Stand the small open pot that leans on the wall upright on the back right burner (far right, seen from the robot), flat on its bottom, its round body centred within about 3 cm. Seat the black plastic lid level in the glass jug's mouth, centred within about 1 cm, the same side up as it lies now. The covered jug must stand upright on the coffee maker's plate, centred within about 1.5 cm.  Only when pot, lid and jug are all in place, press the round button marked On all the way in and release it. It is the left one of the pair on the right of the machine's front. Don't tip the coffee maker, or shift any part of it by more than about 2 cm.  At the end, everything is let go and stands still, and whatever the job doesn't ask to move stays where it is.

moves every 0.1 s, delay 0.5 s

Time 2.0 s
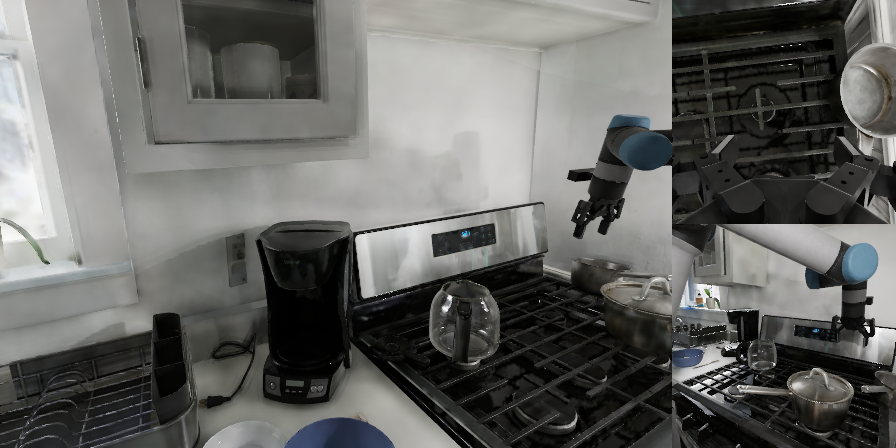C512 R673571488493597522593498537085

R505506502
R503504501
R501503500
R501502500
hold
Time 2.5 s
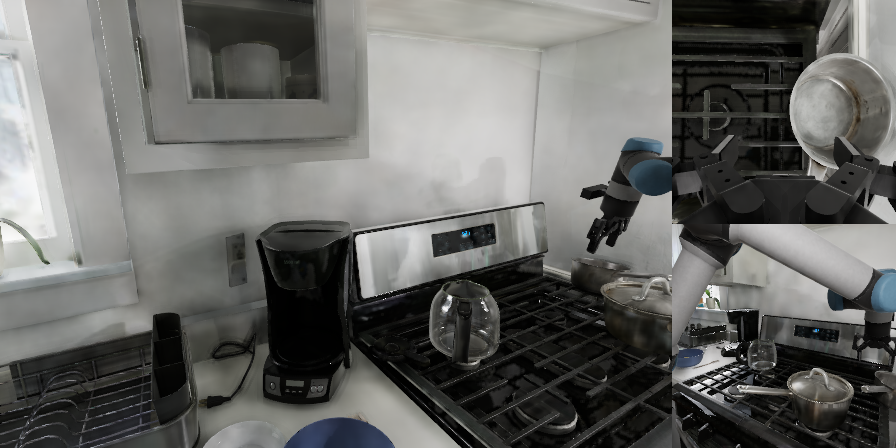C512 R686581496493596526589494545085

hold
hold
hold
hold
R498504503500500500462
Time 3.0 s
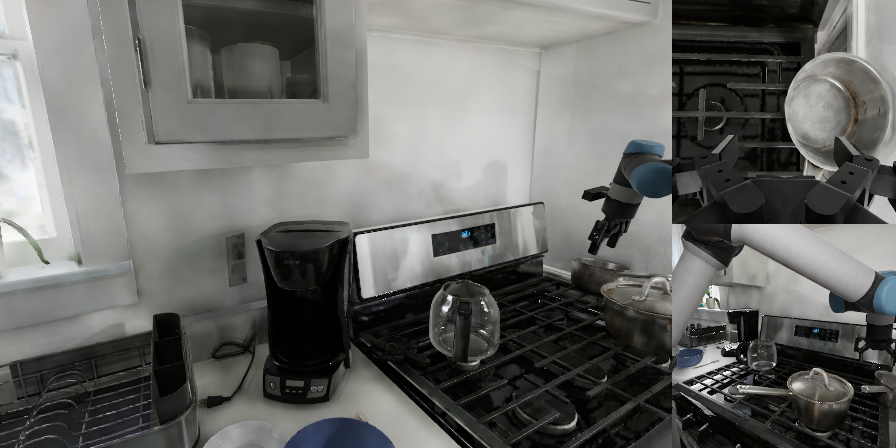C512 R686582497493596526589494545085

R497509507500500500462
R496513511500500500462
R495516513
R494518515500500500472
R494516513500500500488
R495517512
R495518511
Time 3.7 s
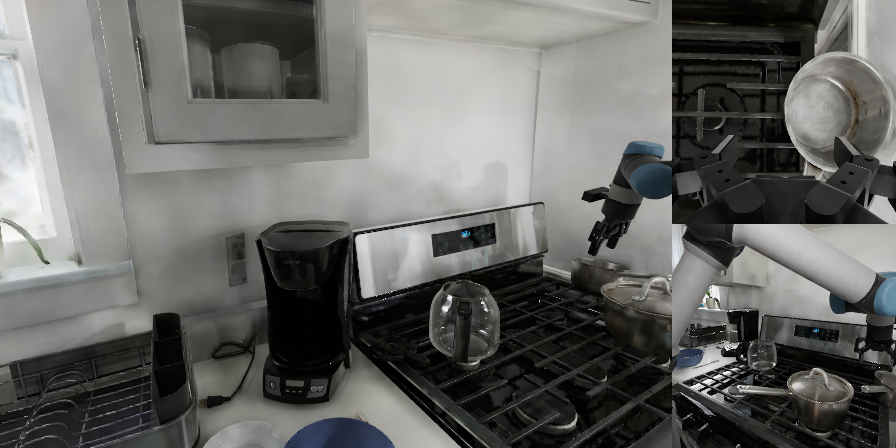C512 R686584497493596526589495545074

R495520511
R496516508
R497517507
R497518507
R497516505
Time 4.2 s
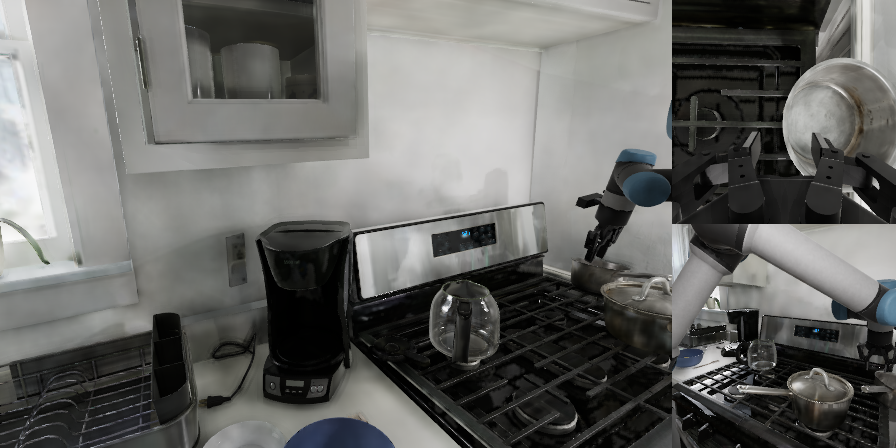C512 R685589501493596526589495545047

R497516505
R497517505
R497516505
R498516505
R498512503
